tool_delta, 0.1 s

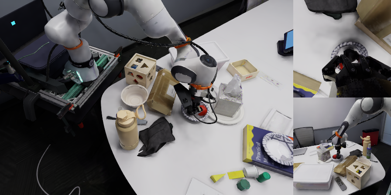R 239 800 542, -1 100 0, -27 0 96, 41. Camera 834, 0 79 62, 100 0 0

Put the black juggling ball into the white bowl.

R511503457500499500460
